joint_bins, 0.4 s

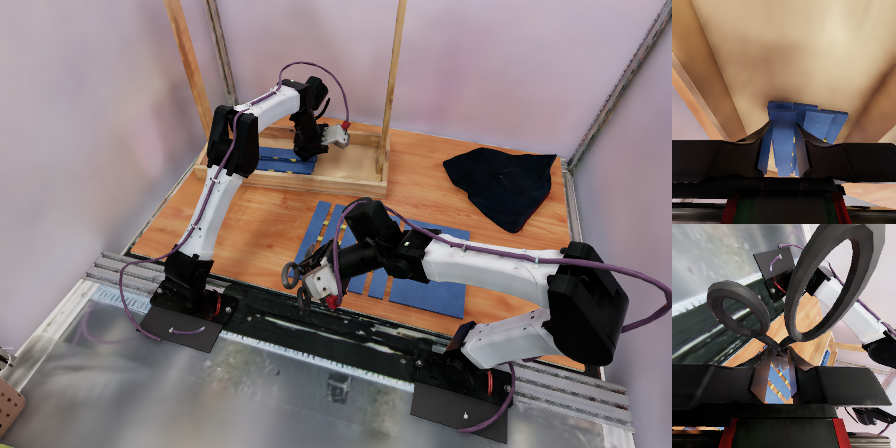R joints 69 67 40 -9 -34 -78, 62 44 154, -29 83 -48, 41 56 72, 26. L joints -12 143 132 -62 5 71, 530 208 41, 24 -15 -96, -96 -14 -23, 35. Camera -325 -133 810, 61 18 -77, 28 -96 0

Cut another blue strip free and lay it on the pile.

128 128 128 128 128 128 0 128 128 129 127 129 130 145
